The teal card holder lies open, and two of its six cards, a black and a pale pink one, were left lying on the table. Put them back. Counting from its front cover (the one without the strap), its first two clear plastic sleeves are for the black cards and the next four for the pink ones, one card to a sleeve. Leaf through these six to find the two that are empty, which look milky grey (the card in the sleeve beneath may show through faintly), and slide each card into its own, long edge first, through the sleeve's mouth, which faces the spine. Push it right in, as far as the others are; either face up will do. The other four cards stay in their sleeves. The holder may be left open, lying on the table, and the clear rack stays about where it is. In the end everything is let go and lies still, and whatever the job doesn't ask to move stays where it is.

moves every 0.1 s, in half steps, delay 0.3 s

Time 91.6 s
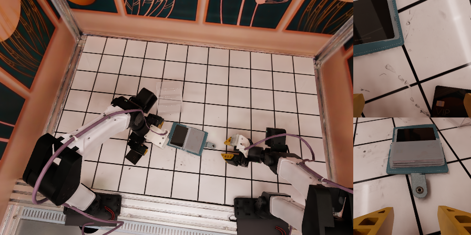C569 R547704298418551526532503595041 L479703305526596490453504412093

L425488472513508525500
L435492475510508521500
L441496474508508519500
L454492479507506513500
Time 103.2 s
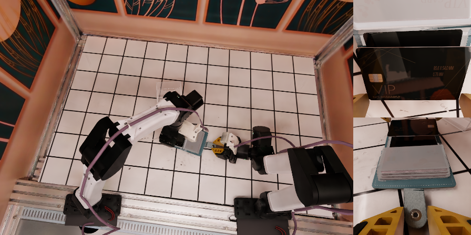C569 R539711303414543527532504595021 L498708316493600502466499406084

L518504496499500492500
L518502496499500492500
L518502498499500492500
L516502498499500492500
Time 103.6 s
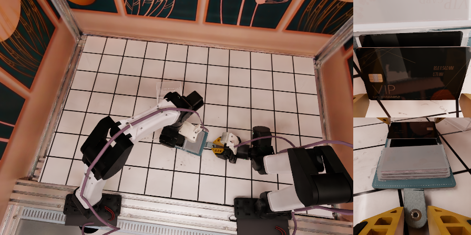C569 R539711303414543527532504595021 L498709315492600501466498406084

L516502498499500492500
L516502498499500492500
L516502498499500492500
L514502501501500492500
L512502501501500494500
L508502501
hold
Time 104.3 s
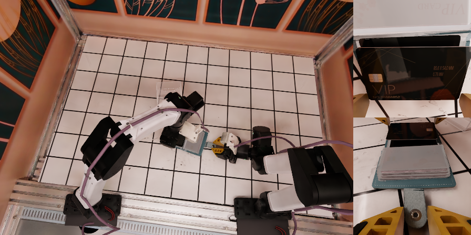C569 R539711303414543527532504595021 L499709315493600501466498406085

hold
hold
L496500498
L496500498
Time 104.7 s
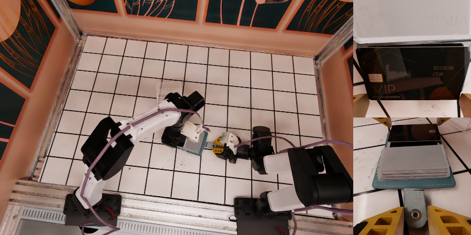C569 R539711303414543527532504595021 L501710315496600501466500406085

L496500498
hold
hold
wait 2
L502498500
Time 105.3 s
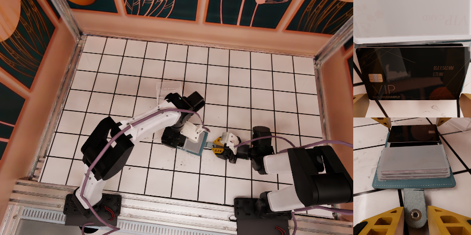C569 R539711303414543527532504595021 L501710315496600501466500406085

L502498498
L506498497
L508500497
L508500497
L508500499
L506500499
L506500501
L504500502
L504500502
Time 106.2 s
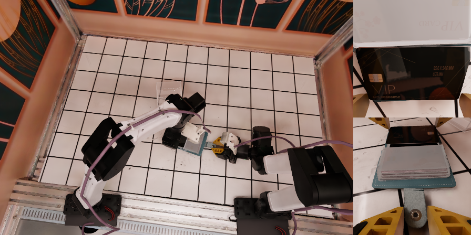C569 R538711303414543527532504595021 L501710314496600501466500406085

L504500502
L504500502
L504500504
L504498504
L502496504
L500496502
L500496502
L500496502
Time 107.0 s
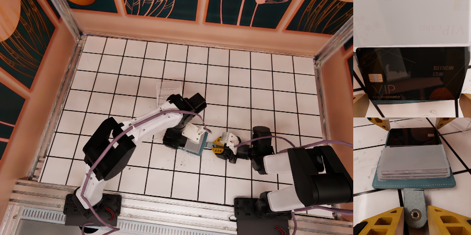C569 R538711303414543527532504595021 L502710314496600501466499406085

L500496502
hold
hold
hold
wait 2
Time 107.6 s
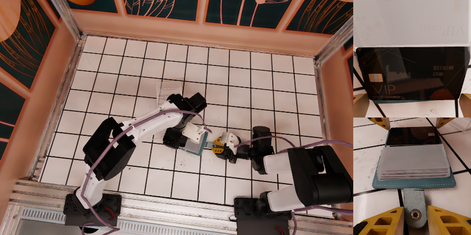C569 R539711303414543527532504595021 L502710314496600501466499406085

L500496502
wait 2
L496502496
L494504497
L494504497
L494504497
L494504497
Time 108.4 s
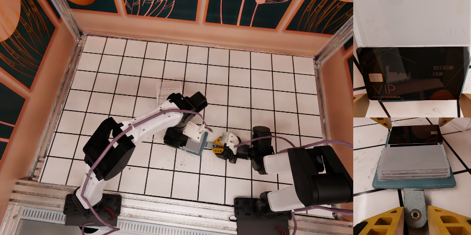C569 R539711303414543527532504595021 L503709315497600502466501406085

L494504497
L494504497
L494504497
L494504497
L494504497
L496502496
L496502498
L498500498
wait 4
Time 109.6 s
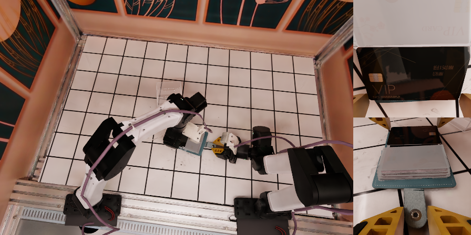C569 R539711303414543527532504595021 L502710314496600501466500406085

L500500500
L502502500
hold
hold
hold
hold
hold
L502504500
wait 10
L502498500
L502496502
L502496500
L502496502
L502496502
L502496502
L502496502
L502496502
L502496502
L502496502
L502496502
L502496502
L502496502
L502496502
L502496502
hold
hold
hold
hold
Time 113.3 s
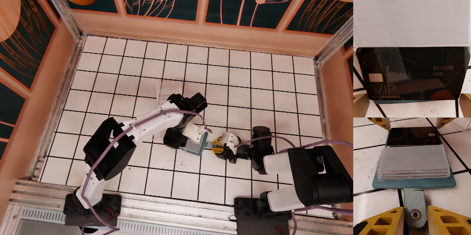C569 R539711303414543527532504595021 L502710314496600501466500406085

L500500500
hold
L500502500
L500504500
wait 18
L500502500
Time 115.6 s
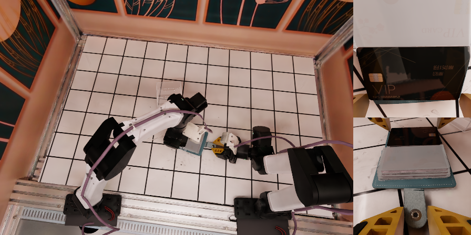C569 R539711303414543527532504595021 L503710314496600501466500406085

hold
L502502500
hold
hold
L502502498
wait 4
L504500498
L504498498
L504498498
L504498498
L504498500
L504498500
L504498500
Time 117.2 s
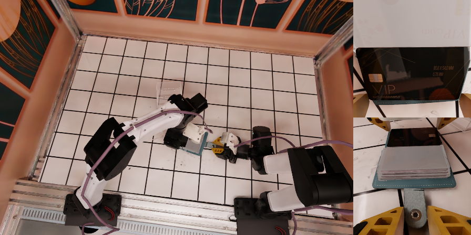C569 R539711303414543527532504595021 L503711314495600501467500406085

L504498500
L504498500
L504498500
L504496500
L504496500
L504496500
L504496500
L504496500
L502496500
L500494500
L500494500
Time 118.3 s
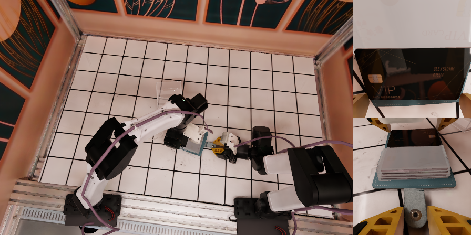C569 R539711303414543527532504595021 L503711314495600501467500406085

L500494500
L500496500
L500496500
L500496500
L500496500
L500496500
L500496500
L500496500
L500496500
L500496500
L500494500
L500494500
L502494500
L502494500
L504494500
L506494497
L506496497
L506496497
L508496497
L508498497
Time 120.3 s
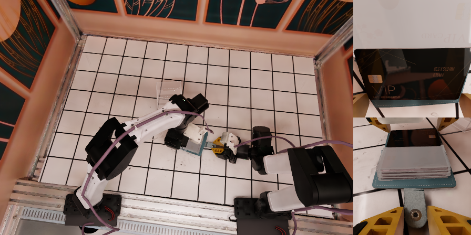C569 R539711303414543527532504595021 L503711314495600501466499406085

L508498497
L508498497
L508498497
L508500499
L506500499
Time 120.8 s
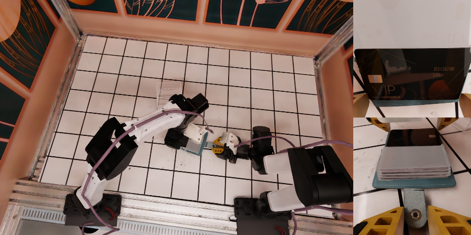C569 R539711303414543527532504595021 L503710314495600501466499406085

L506502499
L506502499
L504502500
L504502500
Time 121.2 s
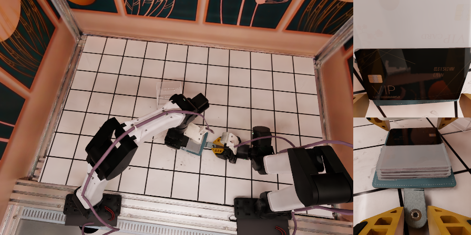C569 R539711303414543527532504595021 L503710314495600501467499406085

L504502500
L504502502
L502502502
L502502502
L502504502
L502502502
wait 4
L502504502
L500506502
L500508502
L500508502
L500508502
L500508502
L500508502
L500508502
L500508500
L500508502
L500506500
hold
hold
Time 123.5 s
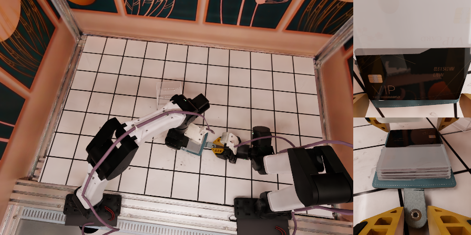C569 R538711303414543527532504595021 L504710314495600501467499406085

hold
L500502500
L502502500
hold
L504500500
L506500499
L506500499
L506500499
L506500499
L506500499
L506498499
L506498499
L506498499
L506498499
L506496499
L504496500
L504496500
L504496500504500500500
L504496500
L502496500504500502500
L502496500
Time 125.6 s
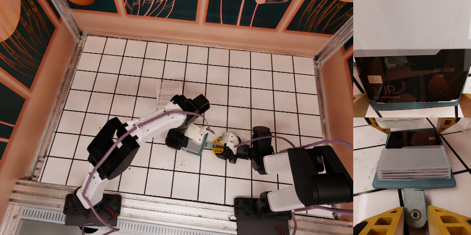C569 R538711303414543527532504595021 L504711314494600501467499406085

L490494503
L481494508503496508500
L481494508503496508500
L481494508503496510500
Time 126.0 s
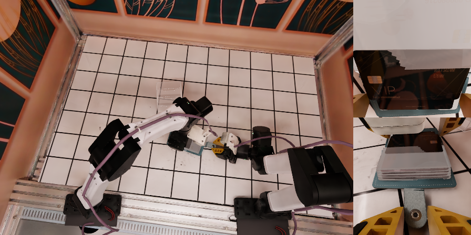C569 R539711303414543527532504595021 L507711313496600503465501406085

L481494508503498510500
L483494506503498510500
L484496504503498508500
L488498501503498508500
L492498501503500506500
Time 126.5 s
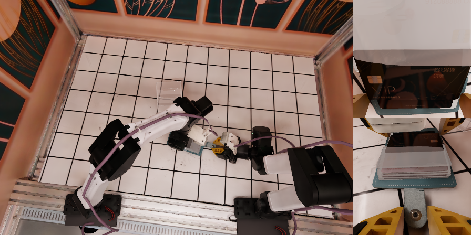C569 R539711303414544527532504595021 L507711313496600503466501406085

L492498501
L492500501
L494500501
L494500501
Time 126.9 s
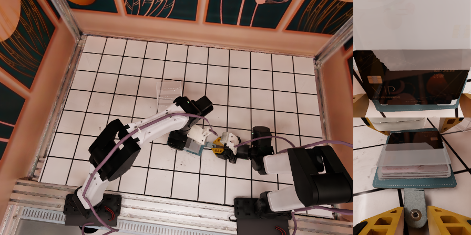C569 R539711303414544527532504595021 L506710313495600503466501406085

L494500501
L496500500
hold
hold
hold
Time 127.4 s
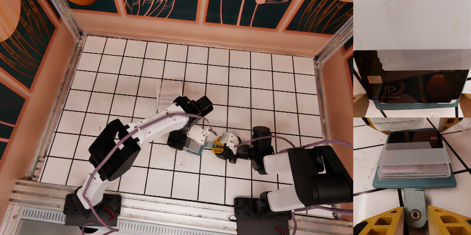C569 R539711303414544527532504595021 L506710314493600504466502406085

hold
hold
hold
hold
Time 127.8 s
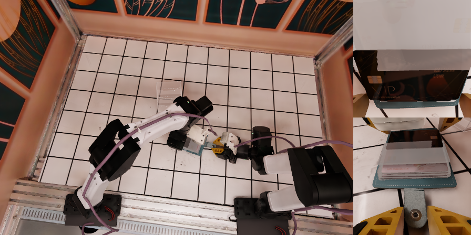C569 R539711303414544527532504595021 L505710314493600504466502406085

L504500498
L506498495
L508498495
L510498495498500500500
L510500495
L509500493
L509502493
L509502493
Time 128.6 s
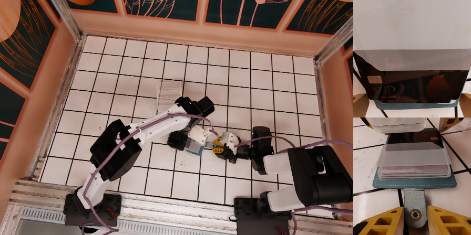C569 R539711303414544527532504595021 L506710313492600505466502406085

L508500495
L508500495
L506500495
L506500495
